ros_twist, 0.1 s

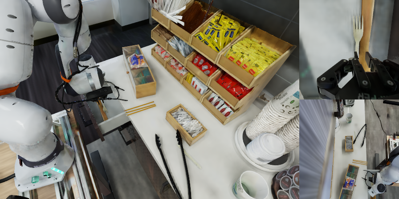R 258 333 -127, 0 0 -100, -100 4 0, 24. Camera 226 -392 708, 29 55 -78, 88 -47 0

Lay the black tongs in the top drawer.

twist: {linear: {x: -0.004, y: 0.000, z: 0.029}, angular: {x: 0.00, y: 0.00, z: 0.00}}
gripper: {position: 0.024}
